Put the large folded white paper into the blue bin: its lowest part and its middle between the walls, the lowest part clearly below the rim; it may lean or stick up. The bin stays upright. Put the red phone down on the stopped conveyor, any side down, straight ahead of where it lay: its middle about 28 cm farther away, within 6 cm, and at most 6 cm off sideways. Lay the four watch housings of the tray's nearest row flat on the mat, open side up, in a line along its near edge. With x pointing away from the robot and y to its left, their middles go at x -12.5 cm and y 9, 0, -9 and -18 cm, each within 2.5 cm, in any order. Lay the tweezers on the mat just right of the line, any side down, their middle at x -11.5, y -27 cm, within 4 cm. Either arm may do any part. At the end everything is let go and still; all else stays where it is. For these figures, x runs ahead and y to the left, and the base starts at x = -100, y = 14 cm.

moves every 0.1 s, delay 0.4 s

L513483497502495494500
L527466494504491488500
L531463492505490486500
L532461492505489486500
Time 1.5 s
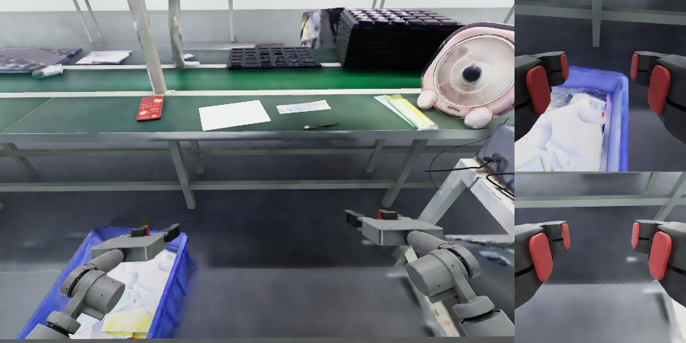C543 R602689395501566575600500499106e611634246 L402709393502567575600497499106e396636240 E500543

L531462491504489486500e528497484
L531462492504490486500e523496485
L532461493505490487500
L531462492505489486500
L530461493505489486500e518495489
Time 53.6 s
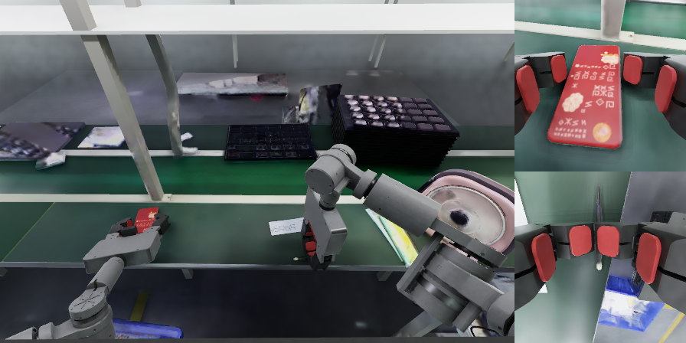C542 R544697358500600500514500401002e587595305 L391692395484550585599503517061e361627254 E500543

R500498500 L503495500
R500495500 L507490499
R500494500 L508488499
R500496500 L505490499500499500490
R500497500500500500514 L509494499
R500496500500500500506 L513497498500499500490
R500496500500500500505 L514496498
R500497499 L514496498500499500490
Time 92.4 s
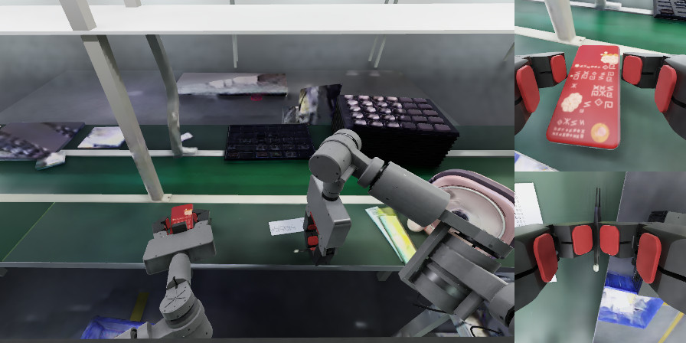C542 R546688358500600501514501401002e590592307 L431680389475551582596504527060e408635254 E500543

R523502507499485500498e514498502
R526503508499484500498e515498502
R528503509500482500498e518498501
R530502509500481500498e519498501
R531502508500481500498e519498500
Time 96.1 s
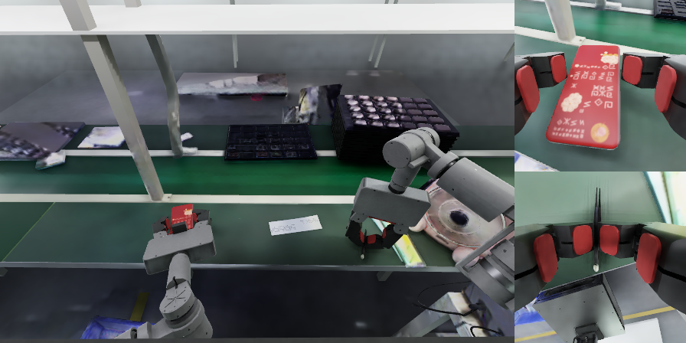C542 R594695370500600500593500464002e617592305 L431680389475551582596504527060e408635254 E500543

hold
hold
R500499500500501500514
R500498500500501500508
R500495499500500500511
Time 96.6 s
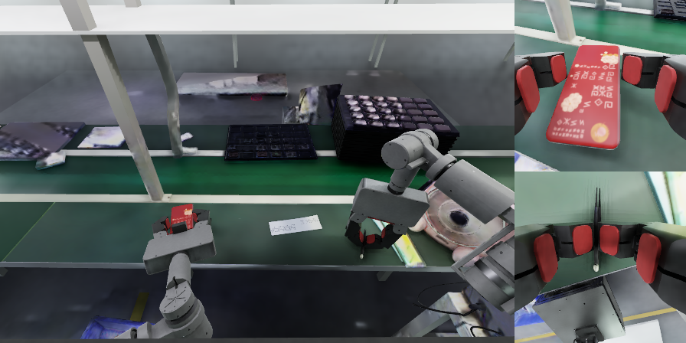C542 R594695370500600501593500464002e616593305 L431680389475551582596504527060e408635254 E500543

R500493500500500500511
R501490500500500500525
R500488500500500500526
R500483500500500500536
R500477500500500500540e496496504
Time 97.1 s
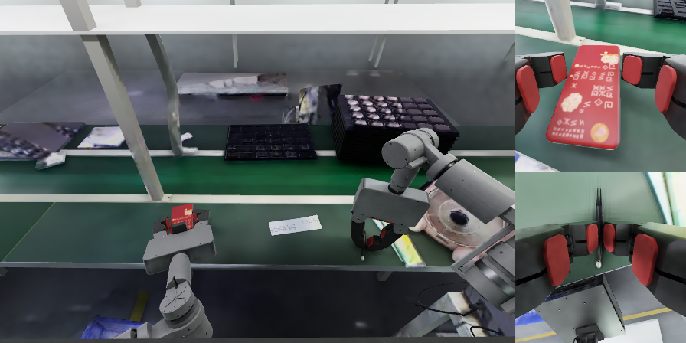C542 R594694370500600501593500464010e616593305 L431680389475551582596504527060e408635254 E500543

R500471501500500500540e495494505
R503469500500501500540
R500481500500500500520
R500495500500500500511
R500500499500500500506
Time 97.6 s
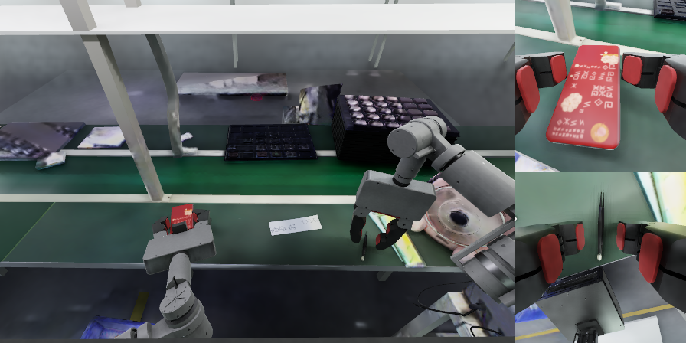C542 R595684369501600500593500464087e617591306 L431680389475551582596504527060e408635254 E500543

hold
hold
hold
hold
hold
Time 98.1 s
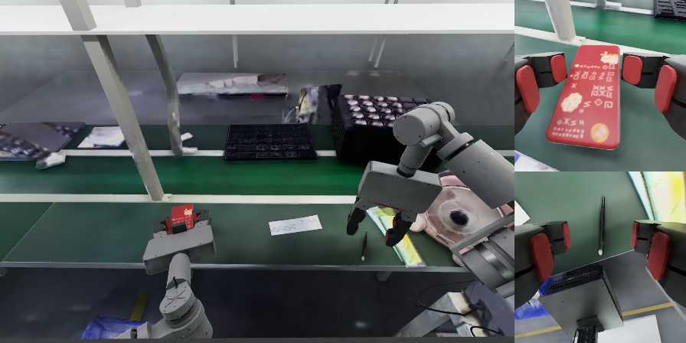C542 R594679370500600501593500464106e616589307 L431680389475551582596504527060e408635254 E500543

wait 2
R502501504501501498500e498500500
R507505515505500494500e495504499
R512509529511499489500e493511496
R510509542516498486500e491516493
R499504551520495486500e488519492
R480496556524492487500e487522489
R456488554526489490500e485523487
R432481546527485495500e486523486
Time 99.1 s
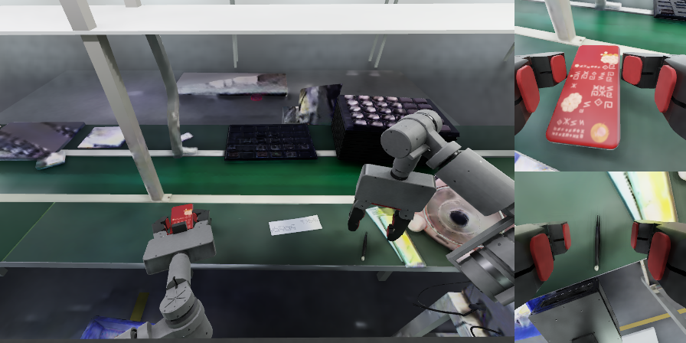C542 R599682381515598515593492464106e613593306 L431680389475551582596504527060e408635254 E500543

R412477533525483500500e487523484
R405475518521483503500e486519486
R409477503517484505500e488516487
R426480495512487505500e492512489
R454488494507492504500e495507493
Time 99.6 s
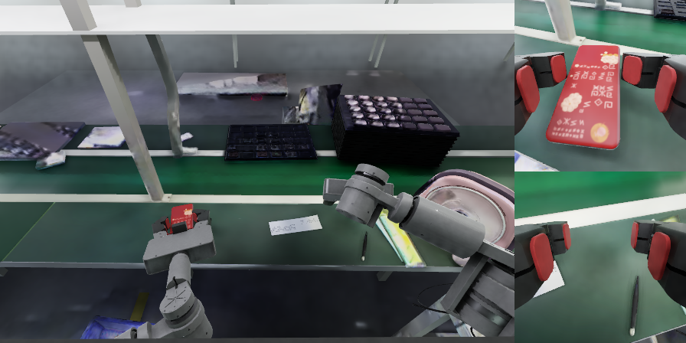C542 R577676405521579557597491478106e607603300 L431680389475551582596504527060e408635254 E500543

R481495497503497502500e498503497
R498500499
hold
hold
hold
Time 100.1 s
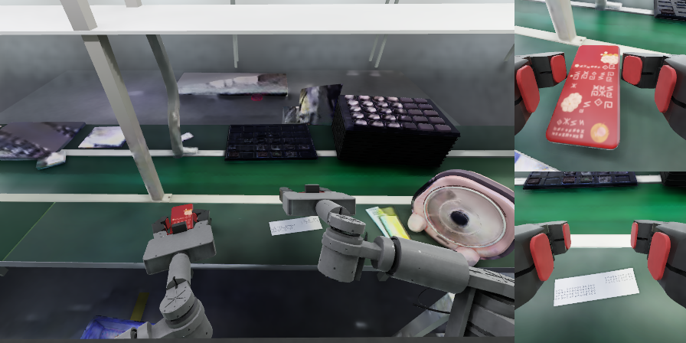C542 R538666406499564577600502500106e602610295 L431680389475551582596504527060e408635254 E500543

hold
B505500499
B510501499
B515501499
B518501499
B519502500
B519502500
B519502500
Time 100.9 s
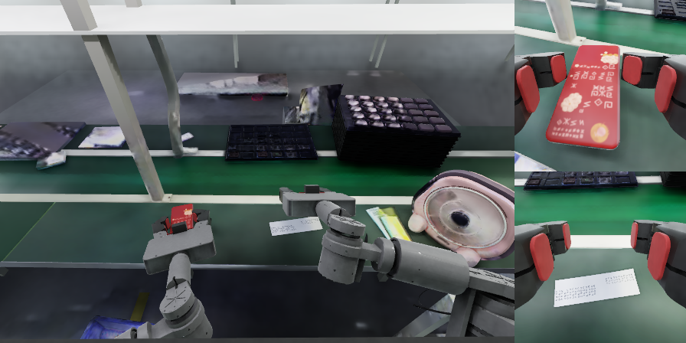C542 R538666407499564577600502500106e602610296 L431680390475551582596504527060e408635255 E500543

B519502500
B519502499
B519502499
B519503500
B520503500
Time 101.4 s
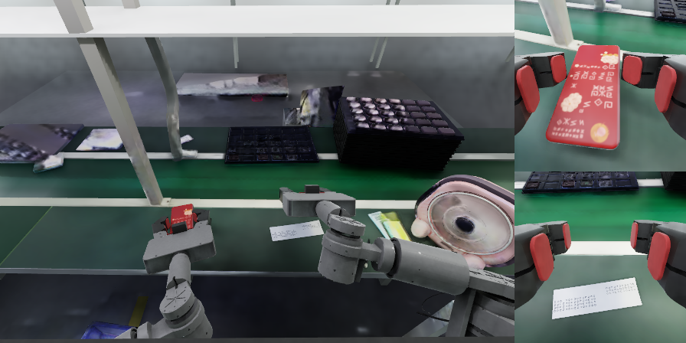C542 R543665405498564577600502501106e607609295 L435679388474551582596504528060e414634252 E500543

B520503500
B520502500
B520502500
B519502500
B519502499
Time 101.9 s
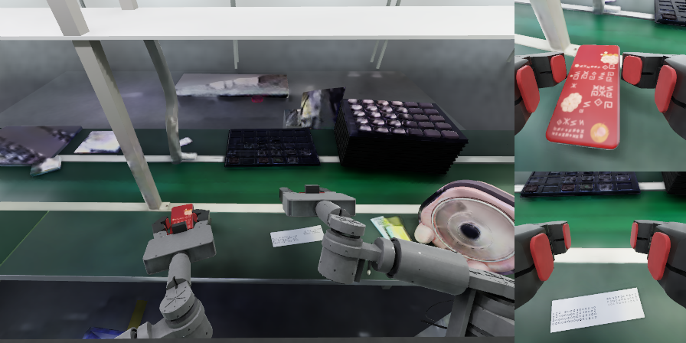C543 R540667403499564577600502500106e604610292 L433681387475551582596504527060e410636252 E500543

B519502499
B519503499
B519503500
B519503500
B519502500
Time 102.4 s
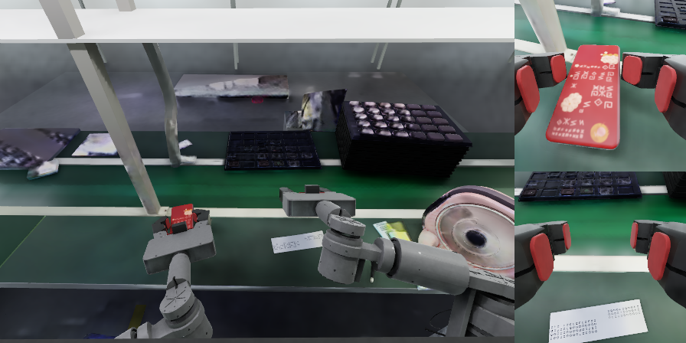C542 R536666405500564577600502499106e598609294 L428680390475551583596504527060e404635255 E500543

B520502500
B520502500
B520502500
B520502500
B519502499
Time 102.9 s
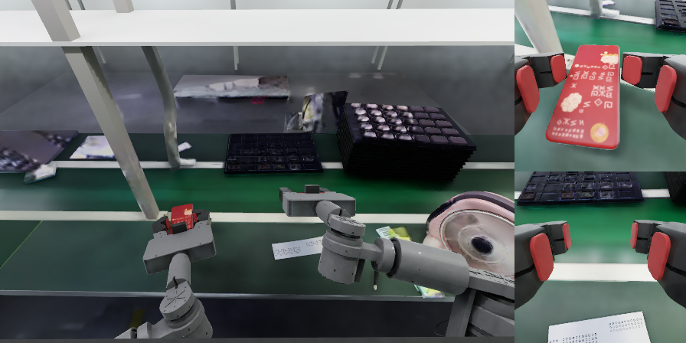C543 R541664404498564577600502501106e605608294 L434678387474551582596504528060e412633252 E500543

B519503499
B519503500
B519503500
B519502500
B519502500
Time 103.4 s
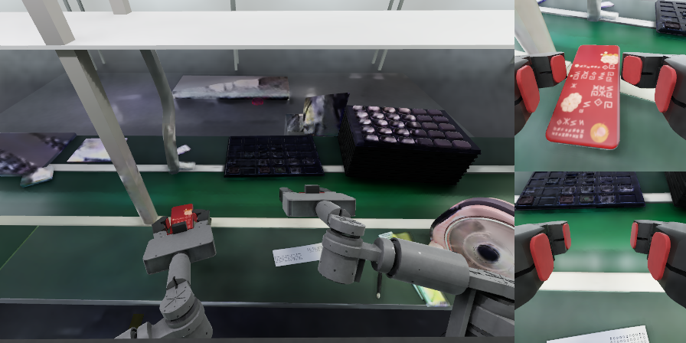C543 R541668403499564577600502500106e605612292 L433682386474551582596504528060e411637250 E500543

B519502499
B520502499
B520503500
B520503500
B520503500
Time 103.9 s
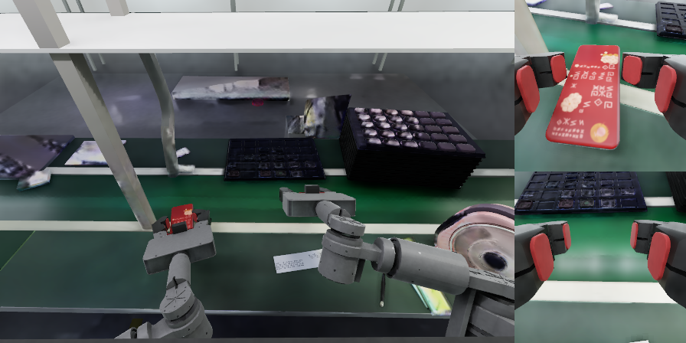C543 R540666404499564577600502500106e604610293 L433680387474551582596504527060e410635252 E500543

B519502500
B519502500
B519502500
B519502499
B519502499
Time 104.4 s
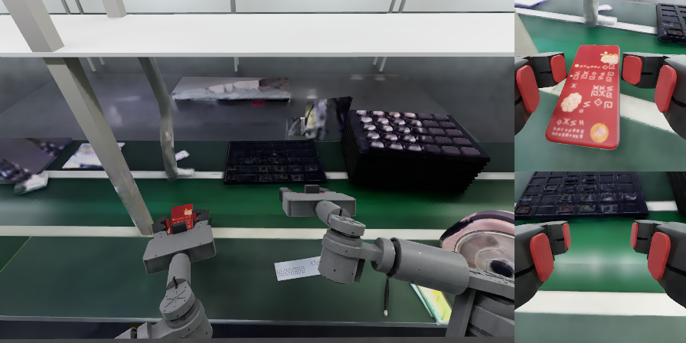C543 R539669402500564577600502499106e601613290 L431683386475551583596504526060e407638251 E500543

B519502499
B519503500
B519503500
B520503500
B520502500
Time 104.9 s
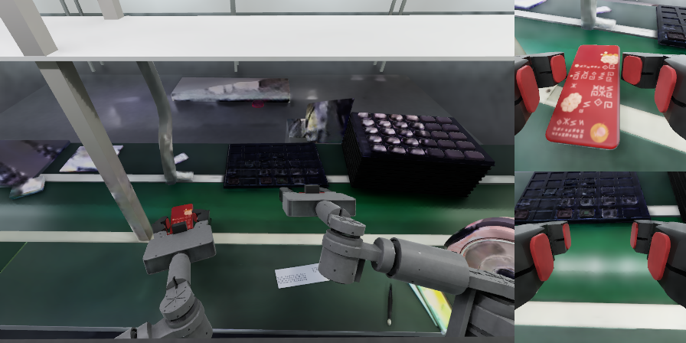C543 R542667403500564577600502499106e605611291 L435681387475551583596504527060e411636252 E500543

B520502499
B519502499
B519502500
B519502500
B519502499
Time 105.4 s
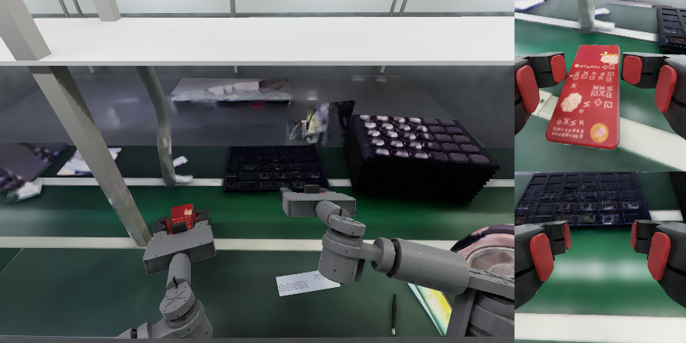C542 R537672405499564577600502500106e601616294 L430686388475551583596504527060e407641253 E500543

B519503500
B519503500
B519503499
B520502500
B520502500
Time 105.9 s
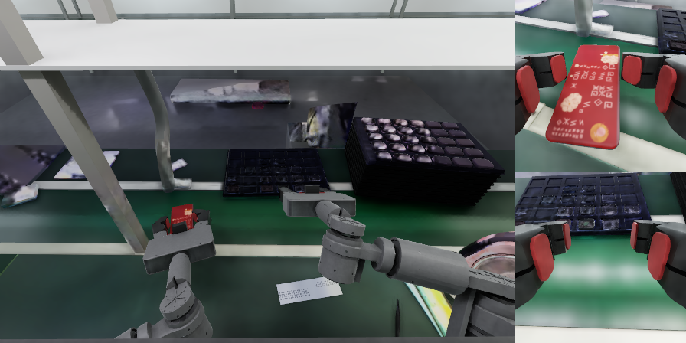C542 R537665407498564577600502501106e601609296 L430679390474551582596504528060e408634254 E500543

B520502499
B520502499
B519503500
B519503500
B519503499
